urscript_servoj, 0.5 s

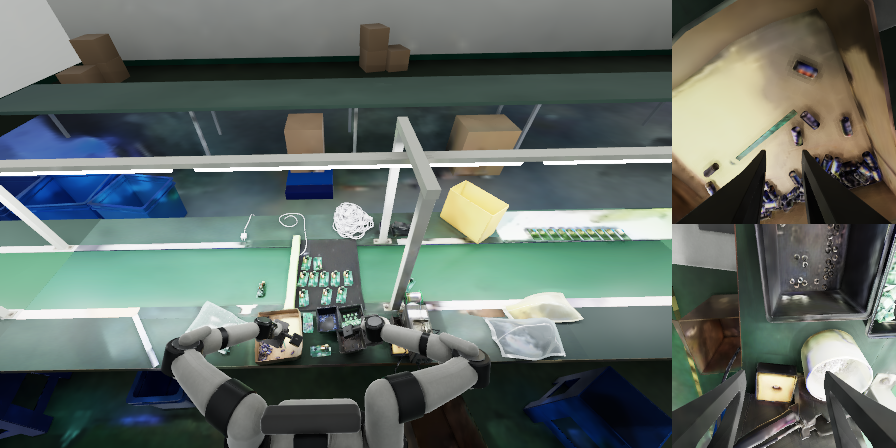R joints -58 62 -80 -128 -14 53 -63, 343 -184 120, 1 -9 -100, 99 11 0, 59. L joints -71 50 -100 -100 -1 21 -43, 361 199 48, 1 -1 -100, -93 36 -2, 27. Camera -87 -50 1213, 70 0 -71, -1 -100 -1
servoj([-1.0176, 1.0899, -1.3883, -2.2381, -0.2436, 0.9258, -1.0917]) # right
rq_move(87) # right
servoj([-1.2383, 0.8701, -1.7394, -1.7445, -0.0152, 0.3648, -0.7552]) # left
rq_move(179) # left

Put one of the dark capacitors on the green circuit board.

rq_move(84) # right
servoj([-1.2155, 0.8737, -1.7430, -1.7081, -0.0440, 0.3226, -0.7507]) # left
rq_move(176) # left
